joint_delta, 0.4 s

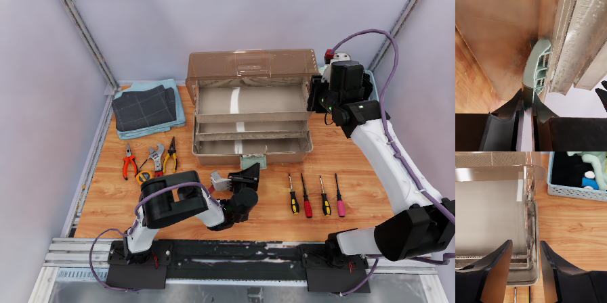R joints 12 81 80 -30 9 5, 411 -240 275, 85 2 -52, 2 -100 0, 34. L joints -71 119 42 63 -63 -103, 274 -64 89, 98 -12 -14, 14 0 99, 8. Camera -114 12 854, 50 2 -86, 2 -100 -2

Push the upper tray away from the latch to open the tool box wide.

R493506491509477487501 L500499503478490497492
